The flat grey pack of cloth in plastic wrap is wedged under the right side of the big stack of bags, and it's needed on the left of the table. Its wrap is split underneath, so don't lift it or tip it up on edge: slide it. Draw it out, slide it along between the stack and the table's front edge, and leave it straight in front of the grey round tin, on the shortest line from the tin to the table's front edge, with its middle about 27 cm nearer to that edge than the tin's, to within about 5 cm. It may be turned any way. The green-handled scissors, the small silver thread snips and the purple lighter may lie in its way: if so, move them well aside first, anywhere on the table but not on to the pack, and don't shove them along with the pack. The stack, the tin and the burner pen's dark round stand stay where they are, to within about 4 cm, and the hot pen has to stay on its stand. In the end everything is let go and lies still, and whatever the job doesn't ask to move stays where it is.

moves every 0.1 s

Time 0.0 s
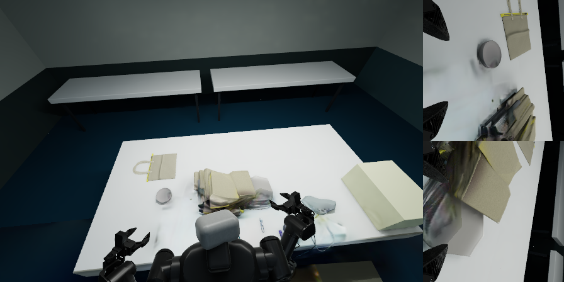C547 R600780374460556573588501548092e576775271 L386784325526559577595498470093e429763220

L502500502e500501501
L507502507501502499500e500503504
L515503514502505498500e499505508
L523505521502507496500e498508513
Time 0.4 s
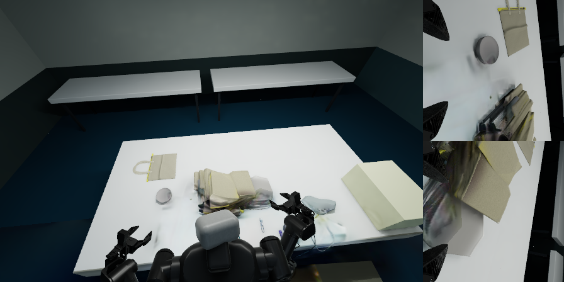C547 R600780374460556573588501548092e576775271 L388785328529558576594497467093e429764222

L532505527503509495500e498510517
L541504533504511495500e498511521
L548504537504513495500e498513524
L556502539504515494500e497513529
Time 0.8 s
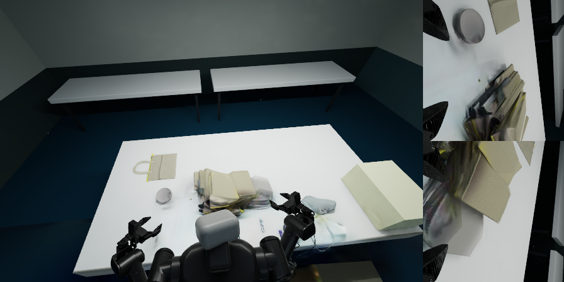C547 R600780374460556573588501548092e576775271 L406787343546551573587492451093e428769231

L564499540504517494500e497513532
L571496539505520495500e498512535
L577493537506522496500e498511537
L582492533505522497500e499510539
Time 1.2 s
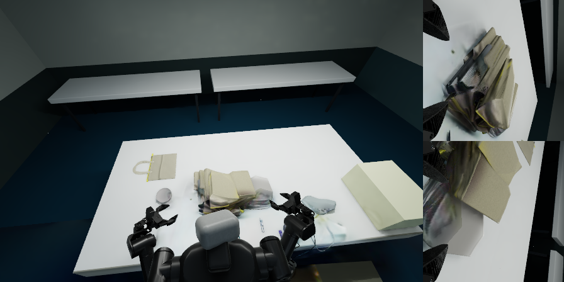C547 R600780374460556573588501548092e576775271 L435786358567543560570491429093e427774245

L586490527505524499500e499508540
L589489520505526501500e499506542
L588489512505526502500e499504542
L587490503506527504500e500501541
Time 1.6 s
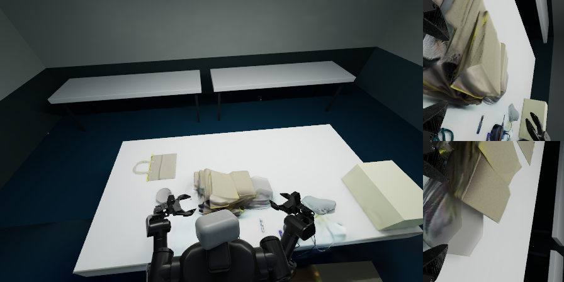C547 R600780374460556573588501548092e576775271 L465782366582541539545496411093e426776260

L583494495506527506500e500499540
L579498488505527508500e500497540
L572504481505526511500e499494539
L564508475506526512500e499493537
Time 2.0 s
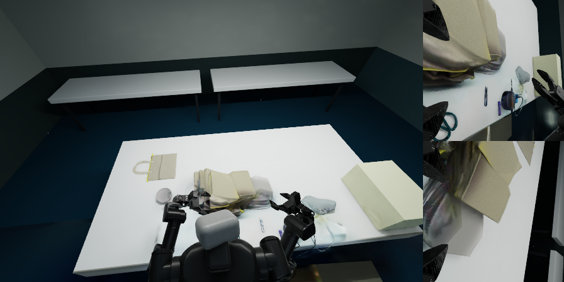C547 R600780374460556573588501548092e576775271 L500782361586551507504508400093e426774278

L554514471506525513500e499491535
L544520470506524515500e499490533
L534525469505523516500e499488532
L524528470505521516500e498488529
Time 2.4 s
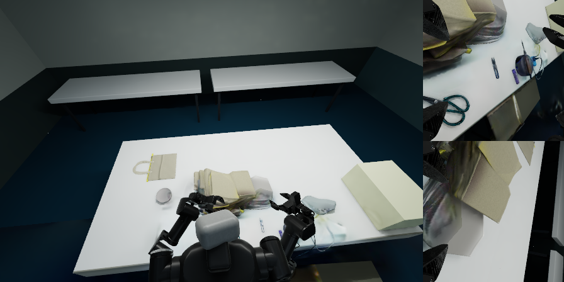C547 R600780374460556573588501548092e576775271 L517790349572568486469512406093e425770291

L514530472506519517500e497487526
L506532474505518517500e497487524
L499532478505516516500e497487522
L493531482505514515500e497488519
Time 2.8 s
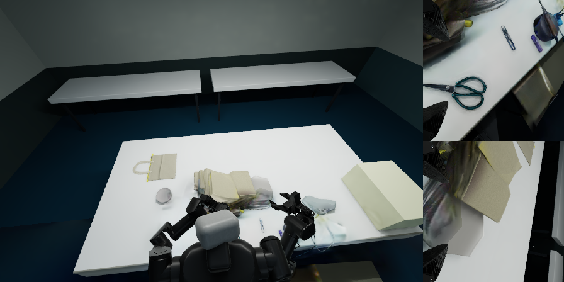C547 R600780374460556573588501548092e576775271 L519802340550583476446509416093e424766300

L489529485504513514500e497489516
L487526489504511513500e498490514
L487522493503508511500e498491512
L488517494503507509500e498493509
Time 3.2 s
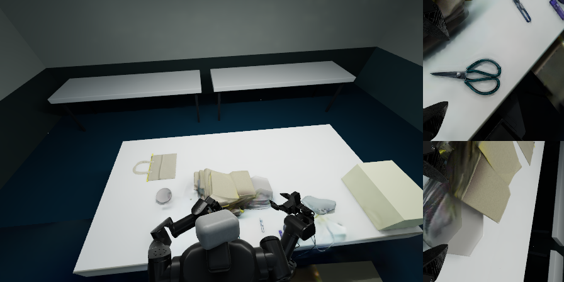C547 R600780374460556573588501548092e576775271 L515812335532591475434502425093e423762305

L489512497502505507500e498495506
L493507498501503504500e499497504
L497504500e499498502
L499502500
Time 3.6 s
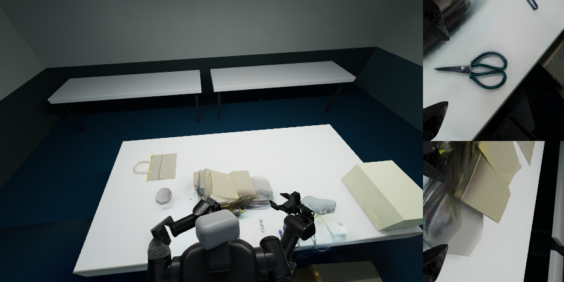C547 R600780374460556573588501548092e576775271 L513814334526593475431500428093e423761306

L499501501
hold
hold
hold
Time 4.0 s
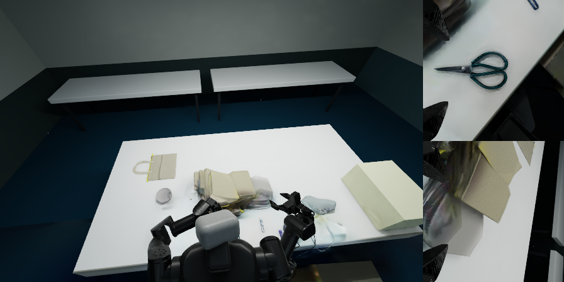C547 R600780374460556573588501548092e576775271 L512815334526593475431500428093e423761306

hold
hold
L501506499500500500486
L502511499500500500486
L503514497499500500489
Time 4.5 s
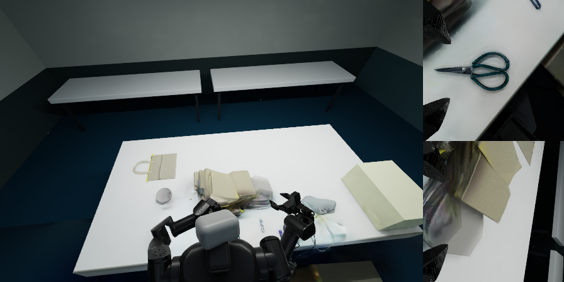C547 R600780374460556573588501548092e576775271 L513817335526593476431500428082e423761307

L502509497499500500495e497494507
L502510496500500500475e496492508
L500512500501500501475
L502514496499500501481
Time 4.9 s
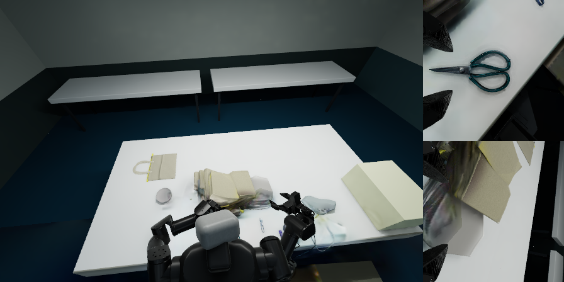C547 R600780374460556573588501548092e576775271 L514822334526593476431500427059e422759308

L503514497500500500493
L504515496
L502512496e501499502
L503511496499500500487e501498503
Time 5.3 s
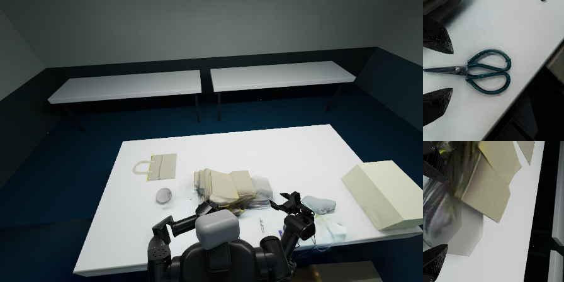C547 R600780374460556573588501548092e576775271 L515827333527593475431501428054e423760308

L502512498500500501487
L502511498500500500490
L503510497
L502511496
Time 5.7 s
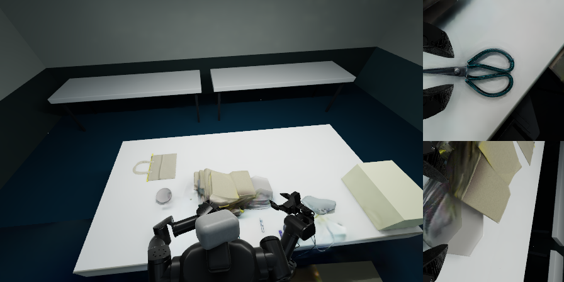C547 R600780374460556573588501548092e576775271 L516831333527593476431501427043e424760308

L503510495
L504510495
L503506497499500500465
L501503497499500500465
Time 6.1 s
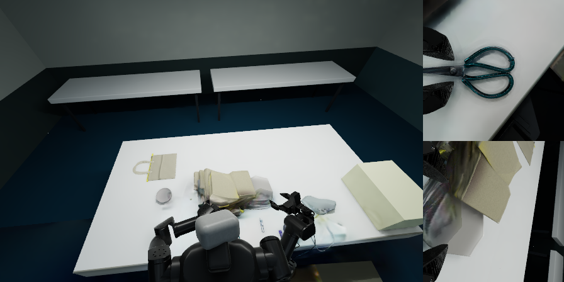C547 R600780374460556573588501548092e576775271 L516834332526593475431500427025e425761307

L501500498500500500474
L501500498500500500491
L501500498500500500491
L501500498500500500491
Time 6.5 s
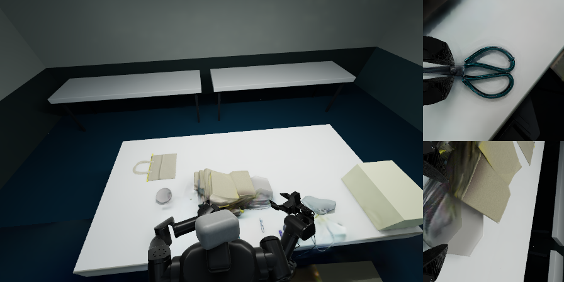C547 R600780374460556573588501548092e576775271 L516834332526593476431500427016e425761307

L501494499
L501488499
L501484500
L500485503
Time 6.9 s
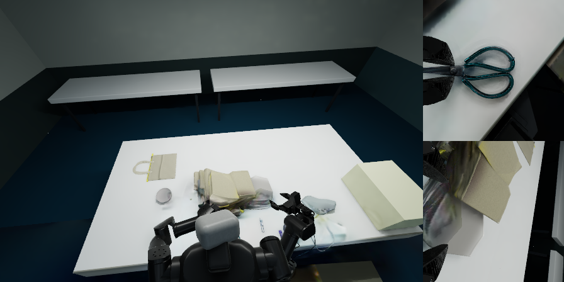C547 R600780374460556573588501548092e576775271 L517831331526593475431500428016e425761307

L500485504
L500484504
L501483504
L501489504
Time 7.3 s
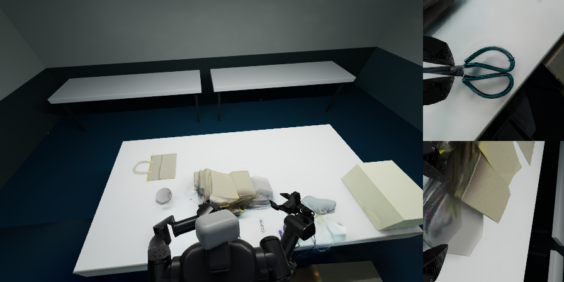C547 R600780374460556573588501548092e576775271 L517826331526593475431500428016e424760308

L501494503
L500497503e499495505
L500498503e499495505
L499499503
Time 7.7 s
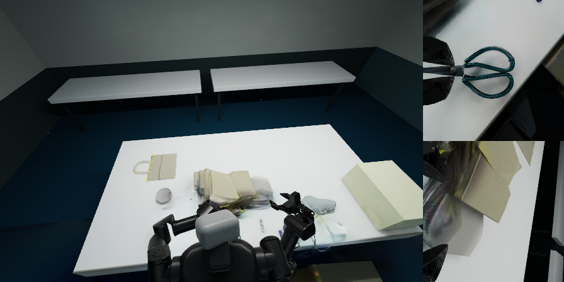C547 R600780374460556573588501548092e576775271 L517825331526593475431500427016e423759309

hold
hold
L495500500498499500490e496499499
L481502500493495499490e484500492
L461503501488490497490e468501482
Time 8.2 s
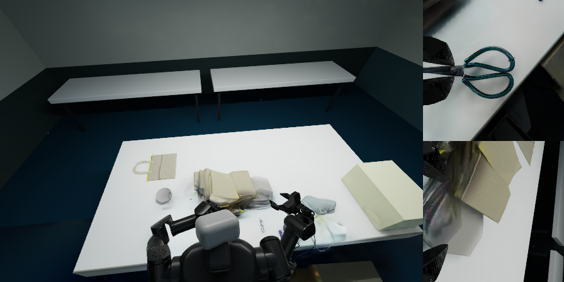C547 R600780374460556573588501548092e576775271 L512825331529591470434496425016e419758307

L441503502484486495490e454499471
L426499503483483493490e446493464
L416492506485481493490e442486459
L411484509488480493490e444478458
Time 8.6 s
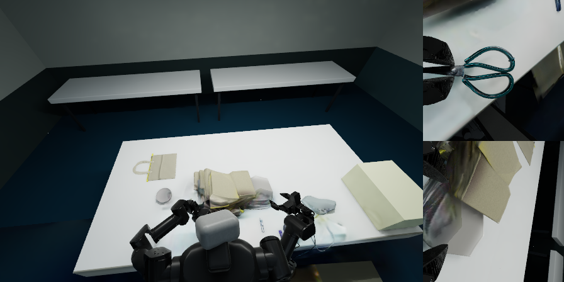C547 R600780374460556573588501548092e576775271 L487823330544580459449485415016e401756294

L412475510492482493490e448470459
L417469511496484495490e455465464
L430467510499488497490e464465470
L448471508501492498490e475471479
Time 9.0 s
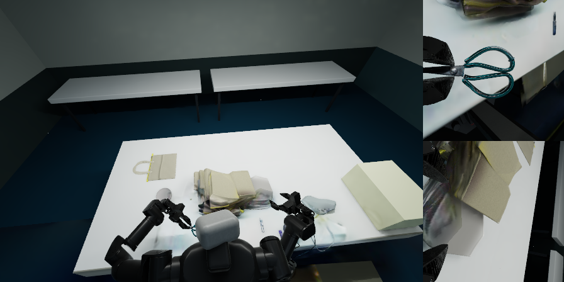C547 R600780374460556573588501548092e576775271 L452809333560572465467482407016e382743279

L469481505501495499490e486481487
L487493502e494492494
L498499500
hold
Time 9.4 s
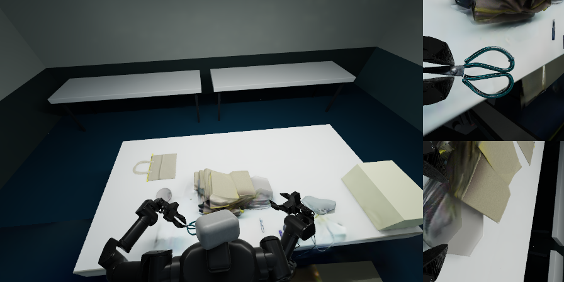C547 R600780374460556573588501548092e576775271 L447806334561572467470483406016e379738276

hold
hold
L493503509500494500490e499499498
L470511534500478503490e498499495
L432522563499458507490e497497491
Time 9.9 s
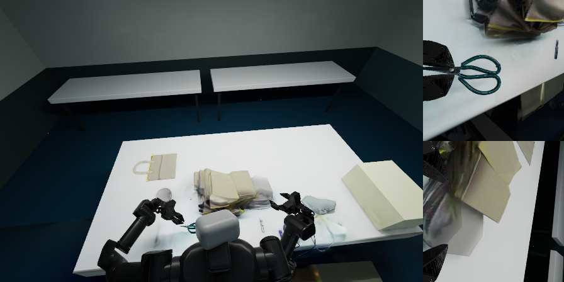C547 R600780374460556573588501548092e576775271 L439809344565573482492483402005e379738275

L386530575499443512500e495496487
L342533564498435516500e494494485
L500500500500500500506
L500500500500500500506
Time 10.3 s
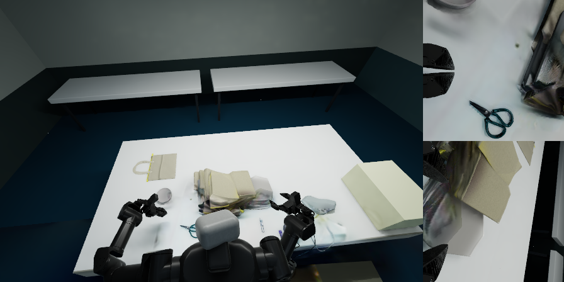C547 R600780374460556573588501548092e576775271 L411816360560580510538483409003e377737271

L480506514501487501505
L462506507499489505500
hold
hold
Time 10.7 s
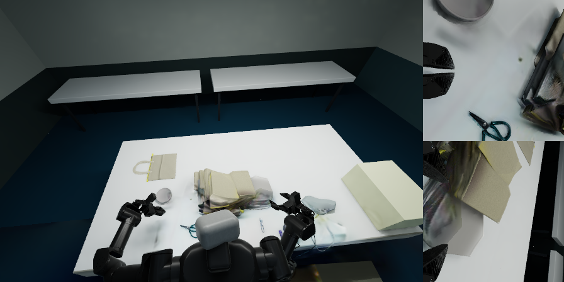C547 R600780374460556573588501548092e576775271 L404818362556581516547484413004e378737271

hold
hold
L499501500500500500538
L499501500500500500538
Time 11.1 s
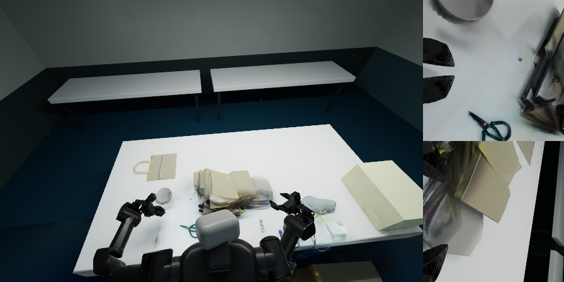C547 R600780374460556573588501548092e576775271 L403818362556581516547484413022e378737271

L499501500500499500529
L500500500500500500511
hold
hold
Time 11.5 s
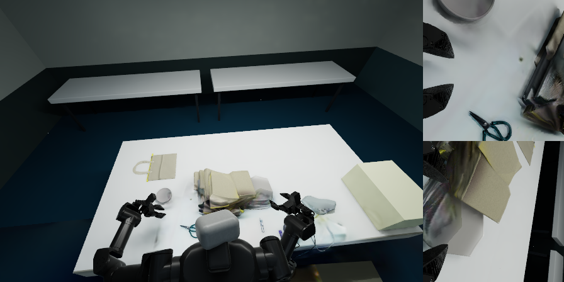C547 R600780374460556573588501548092e576775271 L403818362556581516547484413041e378737271

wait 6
L502502498499501501500e500501501
L509507493497504503500e501502503
L520512486495509505500e503503506
L529515480494514508500e504504508
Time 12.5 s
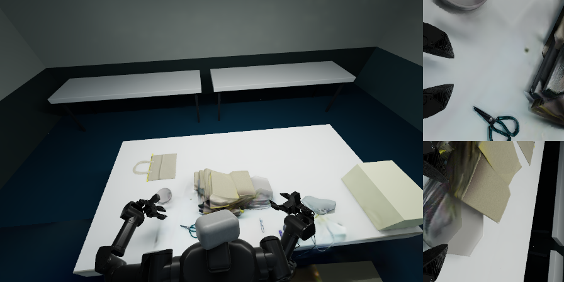C547 R600780374460556573588501548092e576775271 L407822358551586507541483410041e378738273

L533516476494517511500e505505511
L535514475494520512500e506505513
L536511475495522514500e506505515
L535507478498522515500e507505516
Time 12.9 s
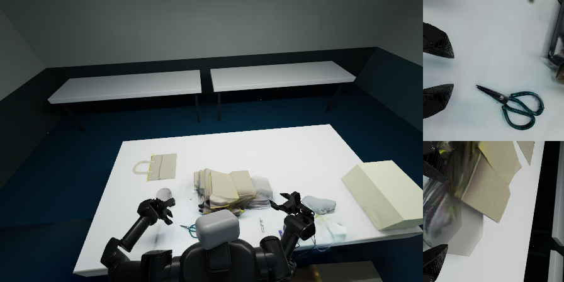C547 R600780374460556573588501548092e576775271 L419827349531594488518482403041e380740278

L536501480500522515500e507504517
L535495483502521514500e507502518
L535490486505520513500e507501518
L534486488506518511500e506500517
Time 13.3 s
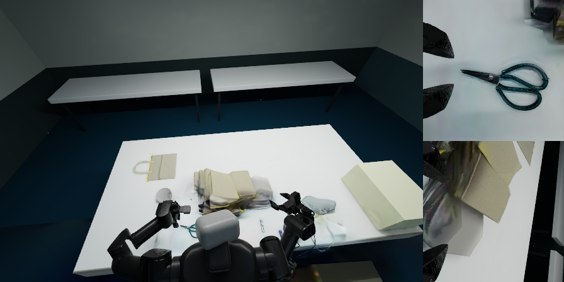C547 R600780374460556573588501548092e576775271 L432824344506599487494488401041e383741285

L534483488507516508500e506499516
L531482489508513506500e505498514
L528483488507511504500e504498512
L524485490505509502500e504498510
